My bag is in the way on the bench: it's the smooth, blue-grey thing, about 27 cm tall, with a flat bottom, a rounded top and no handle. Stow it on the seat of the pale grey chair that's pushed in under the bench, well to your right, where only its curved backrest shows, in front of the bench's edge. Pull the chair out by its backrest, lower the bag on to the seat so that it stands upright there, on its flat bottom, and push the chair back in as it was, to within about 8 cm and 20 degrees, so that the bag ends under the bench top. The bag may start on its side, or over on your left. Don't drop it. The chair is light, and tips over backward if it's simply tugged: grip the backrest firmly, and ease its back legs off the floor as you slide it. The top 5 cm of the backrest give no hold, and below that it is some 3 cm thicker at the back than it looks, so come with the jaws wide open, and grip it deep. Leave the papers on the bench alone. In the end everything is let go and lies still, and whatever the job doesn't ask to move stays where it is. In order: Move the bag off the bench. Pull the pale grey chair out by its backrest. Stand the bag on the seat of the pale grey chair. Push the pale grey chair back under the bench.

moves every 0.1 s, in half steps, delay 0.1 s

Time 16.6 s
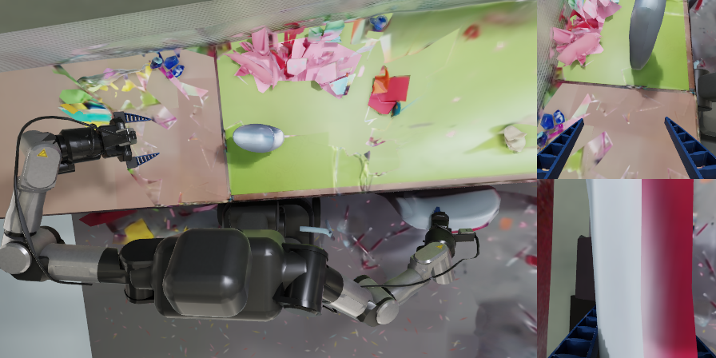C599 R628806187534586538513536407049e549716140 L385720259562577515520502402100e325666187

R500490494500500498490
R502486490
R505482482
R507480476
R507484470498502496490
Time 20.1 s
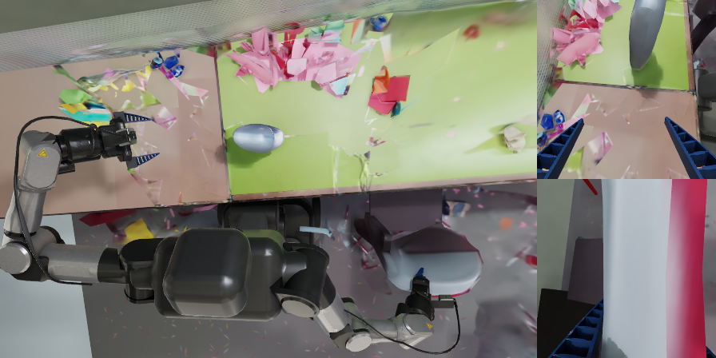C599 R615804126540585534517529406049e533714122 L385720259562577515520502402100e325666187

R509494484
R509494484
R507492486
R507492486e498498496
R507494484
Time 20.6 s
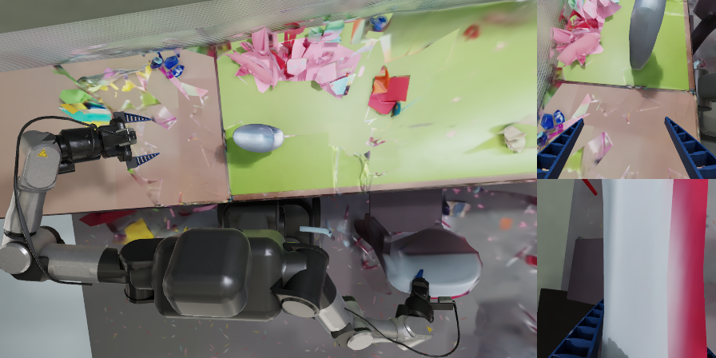C599 R615804124541585534517529406049e534714123 L385720259562577515520502402100e325666187

R507494486
R506494490
R506494492
R506494492
R506494492
R506494492
R506494492
R506494494
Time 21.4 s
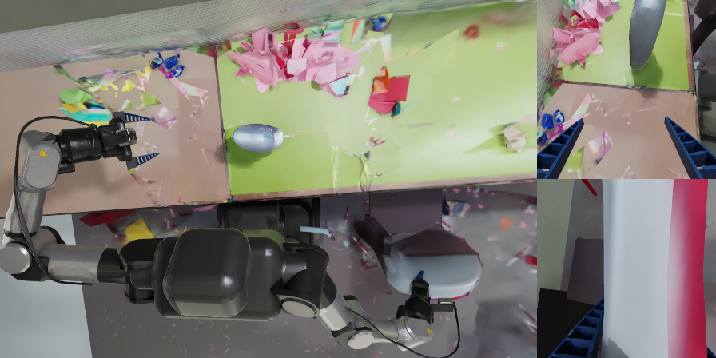C599 R616804122541585534517529406049e535714123 L385720259562577515520502402100e325666187

R504494496
R504496498
R502498498
hold
hold
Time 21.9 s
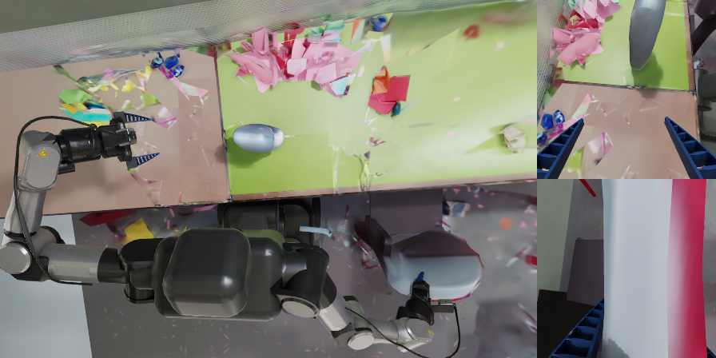C599 R616804121541585533517528406049e535714123 L385720259562577515520502402100e325666187

hold
R500500502500500498540
R500500502500500498540
R494504502500500502540
R486512503500500504526
R490510502498498502512
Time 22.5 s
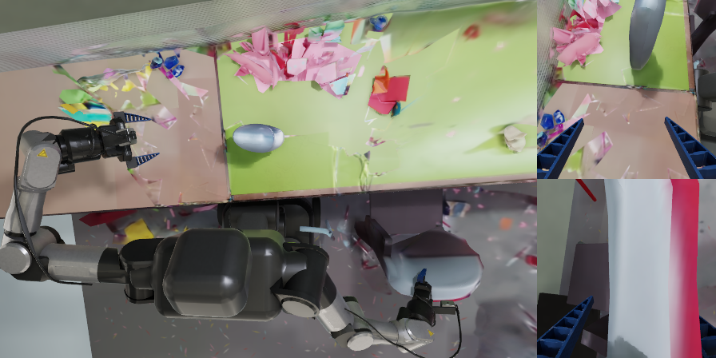C599 R618802121543584533517528406092e534714123 L385720259562577515520502402100e325666187

R492508502500498502505
R498504500
hold
hold
R498488498
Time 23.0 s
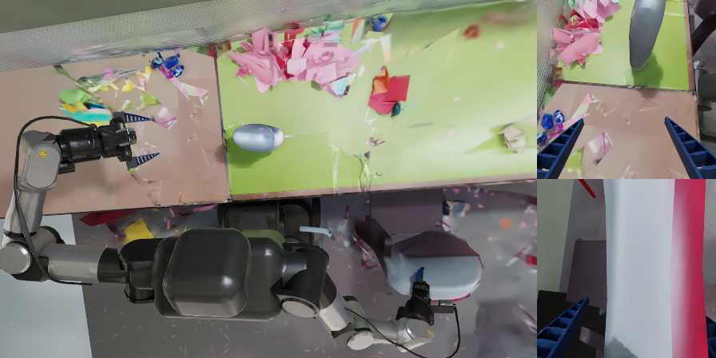C599 R616804121542585533517528406100e534713123 L385720259562577515520502402100e325666187

R496476492
R491448476496498498500
R486428467496496498500
R482404457494494498500
R484390457496494498500
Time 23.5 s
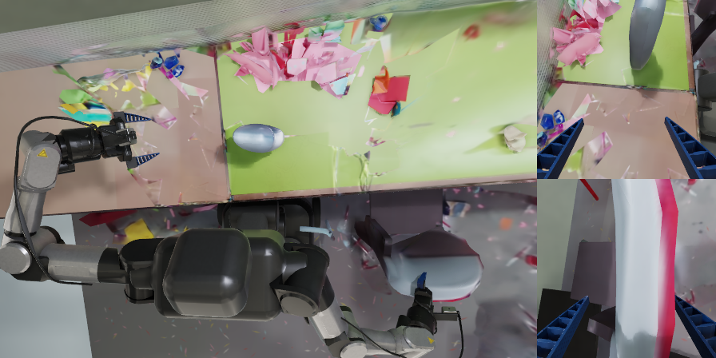C599 R615792119542584533519528406100e528708116 L385720259562577515520502402100e325666187

R479396485494482496500
R477410513494474494500
R471434563496462492500
R469448594496452490500
R464462620496444490500
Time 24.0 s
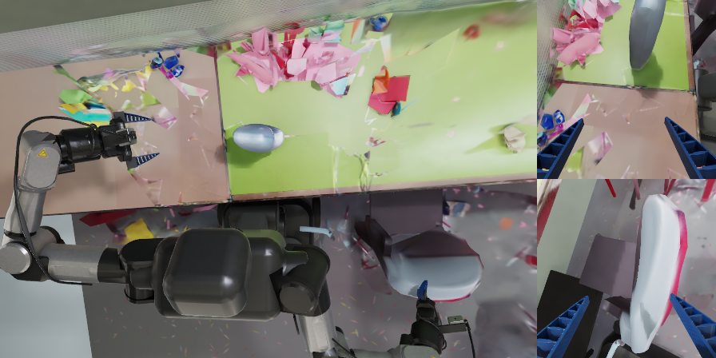C599 R609771125538584540541523412100e521697109 L385720259562577515520502402100e325666187

R464464626496442490500
R462466630496442490500
R464466630493442488500
R460466628493440488500
R456466626496440490500
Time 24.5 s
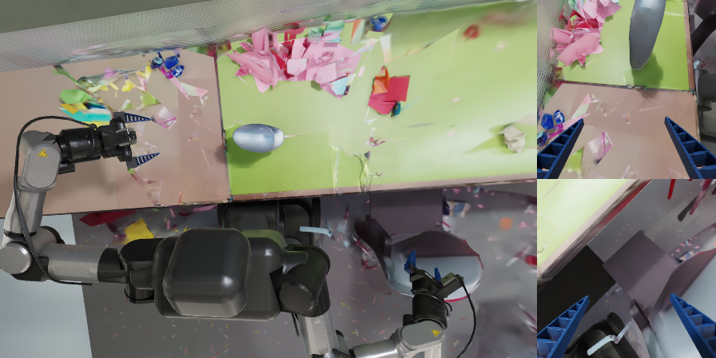C599 R600761158522582552581514443100e521694108 L385720259562577515520502402100e325666187

R452464620496444490500
R450460621496446490500
R442456617496446490500
R437454613495446488500
R429452610496446490500
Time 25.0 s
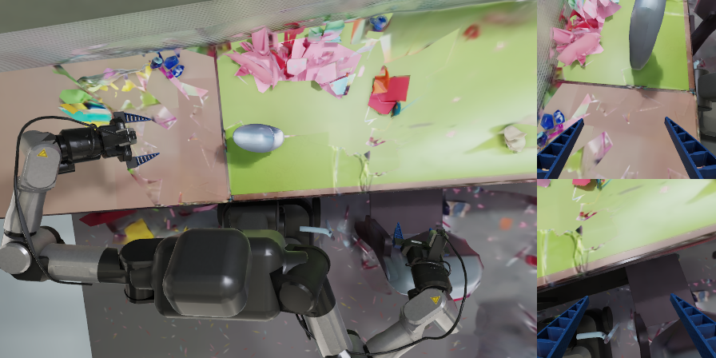C599 R586751188503584555599505488100e532690112 L385720259562577515520502402100e325666187

R425450606496448490500
R421448600496450490500
R415446596496450490500
R408448591498450492500e565452555
R404452589498452492500e565448567
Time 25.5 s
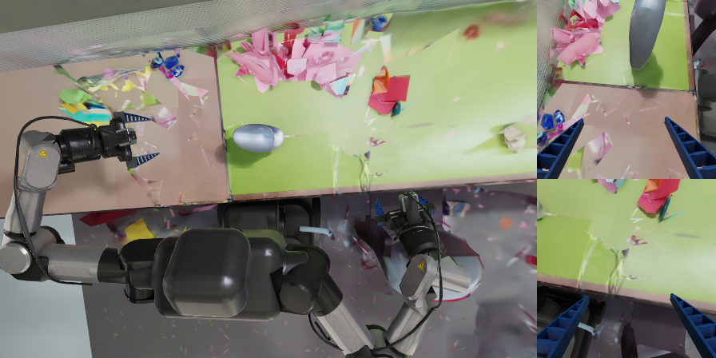C599 R565739214486586549595497532100e547682122 L385720259562577515520502402100e325666187

R402458579496452492500
R398460575498450494500
R391462571498450496500
R385466568498452496500
R381470562498452498500
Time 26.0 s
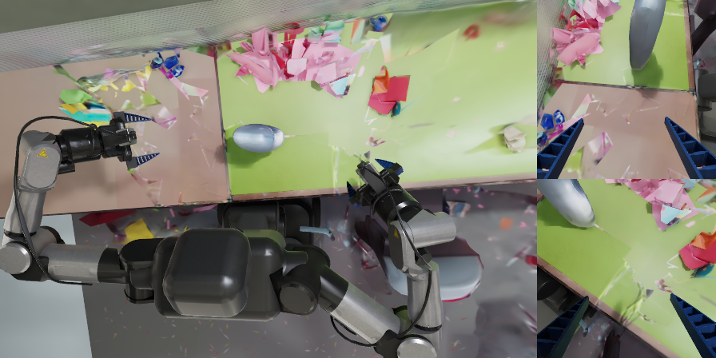C599 R538729234471588538573495568100e562672143 L385720259562577515520502402100e325666187

R377472558498450500500
R374474554498450500500
R372478552498452500500
R378480548500454500500
R388482544500458500500
